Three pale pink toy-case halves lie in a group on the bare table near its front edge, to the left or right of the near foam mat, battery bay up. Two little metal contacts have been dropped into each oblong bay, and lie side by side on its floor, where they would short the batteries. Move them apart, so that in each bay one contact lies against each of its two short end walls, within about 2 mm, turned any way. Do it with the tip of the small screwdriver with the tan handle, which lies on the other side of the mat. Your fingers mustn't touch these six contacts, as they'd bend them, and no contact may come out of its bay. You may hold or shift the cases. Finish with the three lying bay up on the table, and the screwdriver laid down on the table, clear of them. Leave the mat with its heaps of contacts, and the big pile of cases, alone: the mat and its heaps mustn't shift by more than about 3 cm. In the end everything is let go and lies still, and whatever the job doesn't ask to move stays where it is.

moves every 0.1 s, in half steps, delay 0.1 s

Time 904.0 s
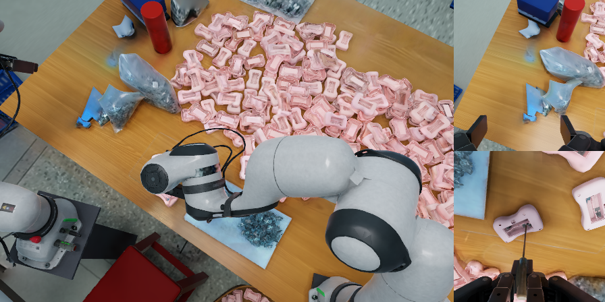C571 R469753333512589544404499528013e557631271 L366681373511588546596502473090e338637225

R498502496
hold
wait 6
R500484500
R500466500
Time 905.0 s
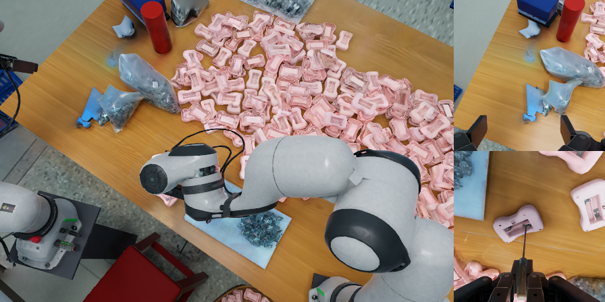C571 R468753333512589543404499528013e557631271 L366681373511588546596502473090e338637225

R515452495492500502490
R531436496488502503490
R564430499479504507490
R593428501472508511490
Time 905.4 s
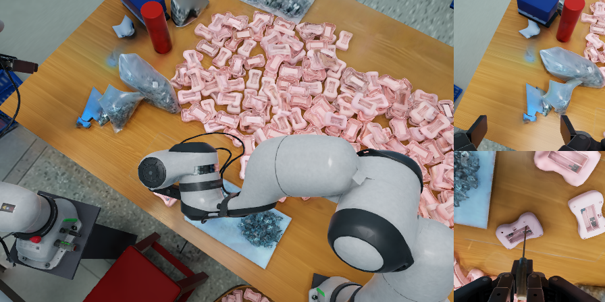C571 R468752329511593535405500530013e559631271 L366681373511588546596502473090e338637225

R586440504482506508490
R596448497481506511490
R601458484476506511490
R583464484484504508490
